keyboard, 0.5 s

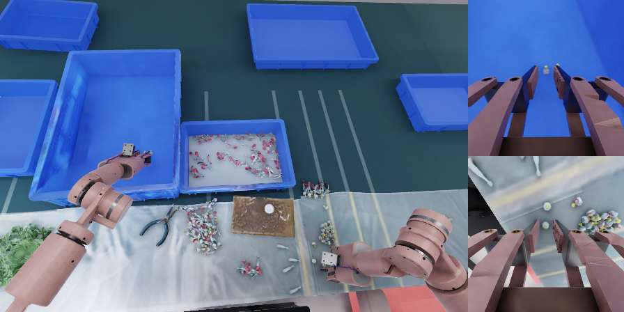R 308 730 20, 1 100 1, 28 -1 96, 22. L -255 728 347, 4 78 62, 100 1 -7, 25. Camera 755, 6 90 43, 100 -6 0

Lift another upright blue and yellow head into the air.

R> x22
